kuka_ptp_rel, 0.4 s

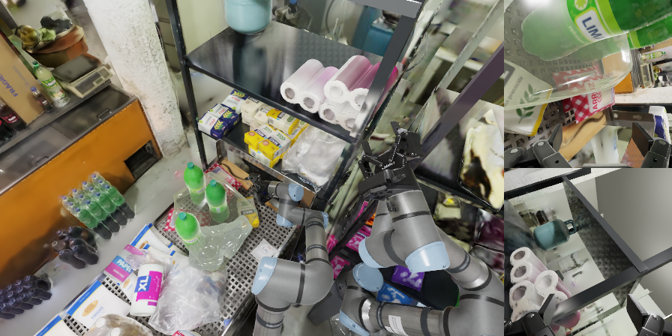R joints 104 -122 92 -170 -145 -82, 239 -281 866, 72 -66 19, -41 -19 89, 88. L joints 28 -48 79 -151 -39 -132, 676 -281 173, 83 10 -54, 55 -15 82, 87. Camera 178 274 1341, 38 -45 -81, -76 -65 0

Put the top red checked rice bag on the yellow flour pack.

R: GRIP(87.2)
L: PTP_REL {A1 1.42, A2 8.35, A3 -9.13, A4 1.16, A5 4.92, A6 -8.33}
L: GRIP(87.6)
